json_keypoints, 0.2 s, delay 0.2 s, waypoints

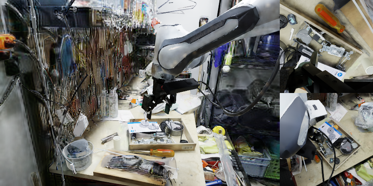R 570 -48 187, 9 -1 -100, 31 95 1, 88. Camera 217 524 527, 58 -74 -34, -79 -62 1
{"arm": {"points": [559.0, -46.3, 306.2, 552.9, -99.2, 186.0, 586.8, 3.1, 187.5]}}

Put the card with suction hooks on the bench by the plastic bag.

{"arm": {"points": [657.0, -128.2, 265.7, 658.9, -189.4, 149.3, 705.7, -92.2, 148.9]}}
